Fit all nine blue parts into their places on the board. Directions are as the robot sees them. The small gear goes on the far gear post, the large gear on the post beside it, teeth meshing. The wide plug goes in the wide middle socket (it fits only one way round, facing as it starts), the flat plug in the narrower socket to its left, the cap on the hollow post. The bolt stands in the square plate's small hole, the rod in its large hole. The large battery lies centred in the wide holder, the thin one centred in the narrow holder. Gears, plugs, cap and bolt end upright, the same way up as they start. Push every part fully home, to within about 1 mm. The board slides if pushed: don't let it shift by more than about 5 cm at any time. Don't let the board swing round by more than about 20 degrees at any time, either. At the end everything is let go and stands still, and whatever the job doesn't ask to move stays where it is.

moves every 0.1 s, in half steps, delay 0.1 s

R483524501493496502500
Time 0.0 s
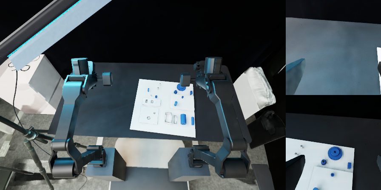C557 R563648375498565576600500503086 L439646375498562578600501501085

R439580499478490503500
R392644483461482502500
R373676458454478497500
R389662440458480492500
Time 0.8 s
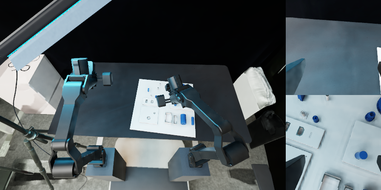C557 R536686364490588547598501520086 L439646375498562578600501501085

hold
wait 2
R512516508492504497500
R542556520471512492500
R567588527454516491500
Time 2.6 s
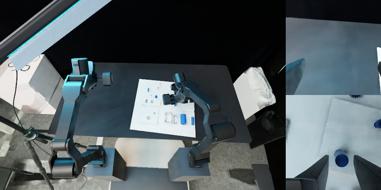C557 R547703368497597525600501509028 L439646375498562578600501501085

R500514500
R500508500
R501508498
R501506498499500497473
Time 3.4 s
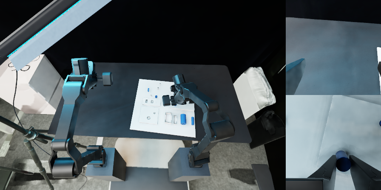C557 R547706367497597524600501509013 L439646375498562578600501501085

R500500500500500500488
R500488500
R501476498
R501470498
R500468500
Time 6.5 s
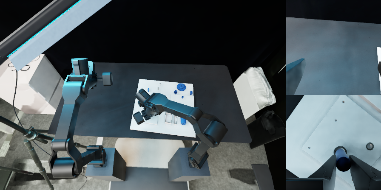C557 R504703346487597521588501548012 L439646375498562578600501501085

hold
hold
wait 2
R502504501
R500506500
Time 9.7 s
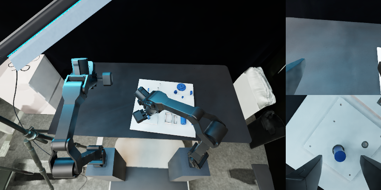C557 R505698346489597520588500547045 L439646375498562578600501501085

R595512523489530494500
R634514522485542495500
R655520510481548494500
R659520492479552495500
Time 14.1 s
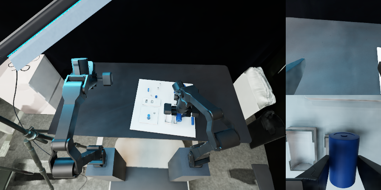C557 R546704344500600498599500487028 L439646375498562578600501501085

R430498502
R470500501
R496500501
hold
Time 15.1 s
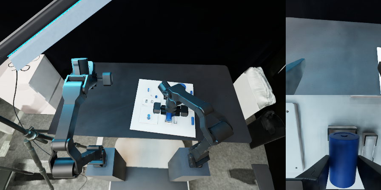C557 R534704345499600497599500486028 L439646375498562578600501501085

R500510500
R500510500
R500510500
R500508500
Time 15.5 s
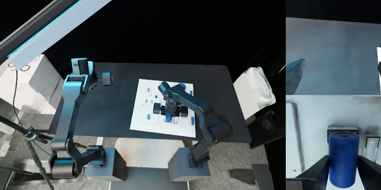C557 R534706345499600497599500486028 L439646375498562578600501501085

hold
hold
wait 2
R501510498
R500516500
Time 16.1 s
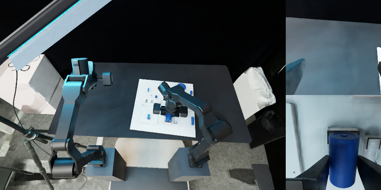C557 R534707345500600497599500486028 L439646375498562578600501501085

R500518500
R500510500
R500504500
R500502500500500500514
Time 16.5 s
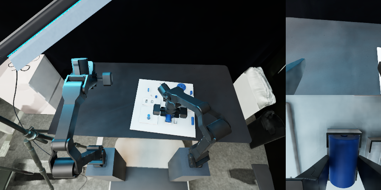C557 R534710345500600497599500486028 L439646375498562578600501501085

R500500500500500500513
R500500500500500500513
R499498502
hold
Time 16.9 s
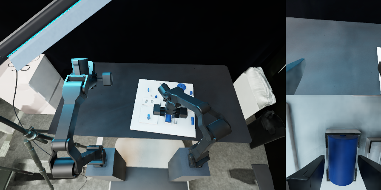C557 R534710345500600497599500485040 L439646375498562578600501501085

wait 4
R501498498
R501488498
R502478501
R499470502502500501486
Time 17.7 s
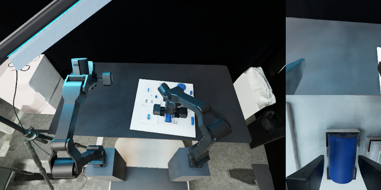C557 R534708345500600497599500486040 L439646375498562578600501501085

R500468500500500500486
R500468500
R501478498499500502506
R500490500
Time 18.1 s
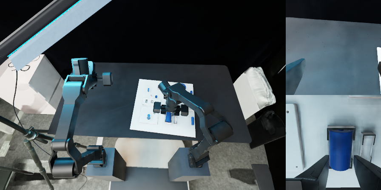C557 R534702345500600497599500485027 L439646375498562578600501501085

hold
hold
hold
R510502501
R540506507
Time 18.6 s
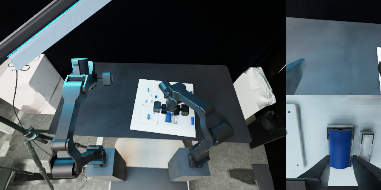C557 R535702345499600497599500485026 L439646375498562578600501501085

R577514509503500499500
R606518504
R621522492
R620524481
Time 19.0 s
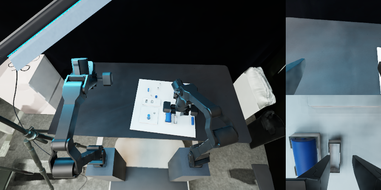C557 R550704345499600498599501485026 L439646375498562578600501501085

R604524474501500498500
R582520470
R549512479
R520504490
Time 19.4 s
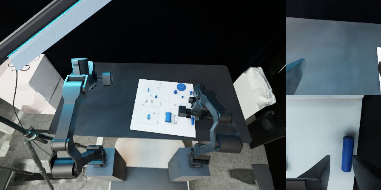C557 R569708340499600498599501485026 L439646375498562578600501501085

hold
hold
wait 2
R500506500
R498510499
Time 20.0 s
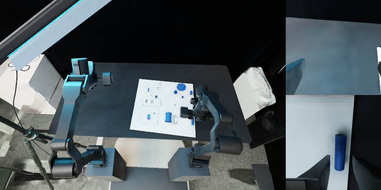C557 R571709340499600498599501485026 L439646375498562578600501501085

R498512499
R500512500
R500512500501502498500
R500510500
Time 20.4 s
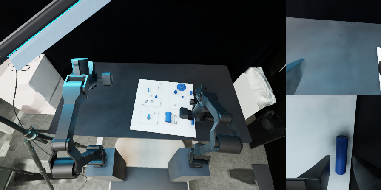C557 R570711340499600499599501485026 L439646375498562578600501501085

R499508497
R498508499
R500506500500500500474
R500504500500500500474
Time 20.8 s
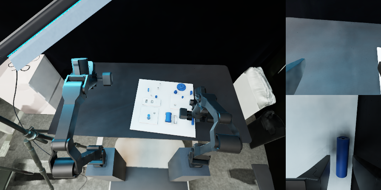C557 R570712340499600499599501485020 L439646375498562578600501501085

R501502498500500500487
R501500498500500500490
R501500498498500499490
R500502500498500499490
R502488501
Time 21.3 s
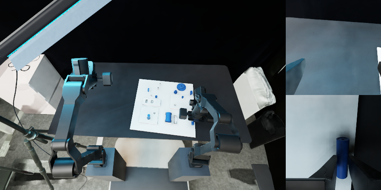C557 R570712340499600499599501485011 L439646375498562578600501501085

R500476500
R499480502
R499492502
hold
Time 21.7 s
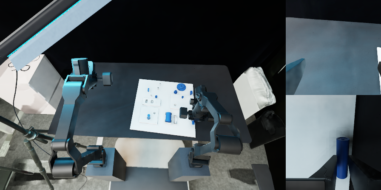C557 R570710339499600498599500485011 L439646375498562578600501501085

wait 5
R489500503
R461496508
R427492516
R400490515499500502490
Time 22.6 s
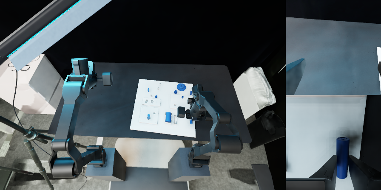C557 R565709341500600499599500485011 L439646375498562578600501501085

R392492506
R404492497
R437494494
R473496497
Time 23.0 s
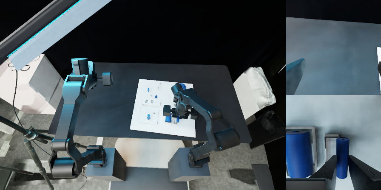C557 R546707342500600499599500485011 L439646375498562578600501501085

R496500501
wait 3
R500502500
R500508500
R500510500
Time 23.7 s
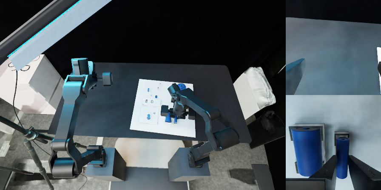C557 R544707342500600498599500485011 L439646375498562578600501501085

R500508500
R500508500
R501510498
R501510498
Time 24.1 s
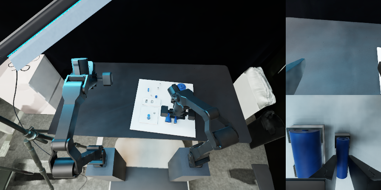C557 R544709342500600498599500485011 L439646375498562578600501501085

R500508500
hold
hold
hold
